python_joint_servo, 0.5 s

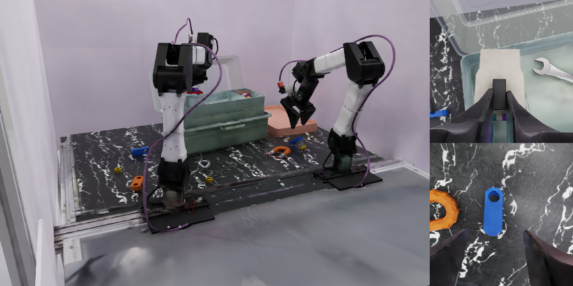R joints -1 75 53 -43 -8 -17, 276 -300 103, 42 11 -90, 29 -96 2, 61. L joints -35 94 85 -18 -30 -8, 436 99 273, 92 -3 -38, -8 -99 -10, 14. Camera -919 553 583, 86 -35 -37, -38 -93 0
right.servo_j([-0.026, 1.308, 0.931, -0.753, -0.135, -0.294])
right.gripper.move(0.061)
left.servo_j([-0.608, 1.637, 1.492, -0.314, -0.523, -0.137])
left.gripper.move(0.014)

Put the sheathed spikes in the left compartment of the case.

right.servo_j([0.000, 1.363, 0.960, -0.825, -0.088, -0.241])
right.gripper.move(0.062)
left.servo_j([-0.602, 1.665, 1.413, -0.172, -0.648, -0.277])
left.gripper.move(0.000)
